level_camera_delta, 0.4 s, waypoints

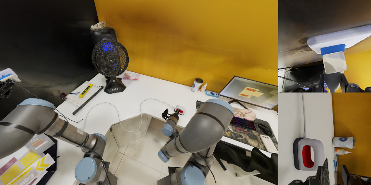R 382 820 546, 55 34 77, 20 -94 27, 37. L -868 494 541, 12 -5 99, 18 -98 -7, 29. Camera 965, 2 73 69, 100 -2 0

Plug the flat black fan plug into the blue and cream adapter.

R500500500500500500499 L497499502498501496471
